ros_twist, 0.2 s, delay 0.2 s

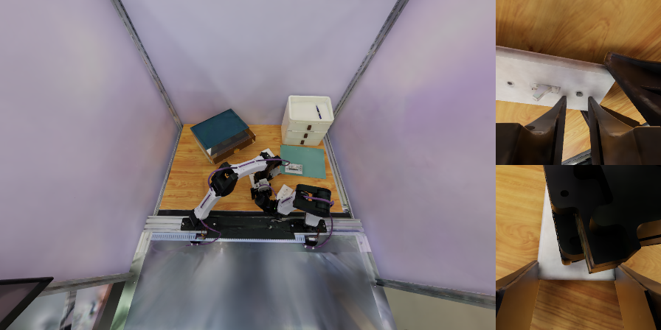R 218 -31 27, 91 27 -32, 29 -96 1, 69. L 240 -26 39, -1 2 -100, -88 -48 0, 18. Camera -158 25 954, 50 1 -86, 2 -100 0

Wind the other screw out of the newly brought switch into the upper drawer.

right_twist: {linear: {x: -0.001, y: -0.001, z: -0.003}, angular: {x: -0.02, y: 0.01, z: 0.00}}
right_gripper: {position: 0.056}
left_twist: {linear: {x: -0.001, y: 0.006, z: 0.013}, angular: {x: 0.01, y: 0.01, z: 0.00}}
left_gripper: {position: 0.015}
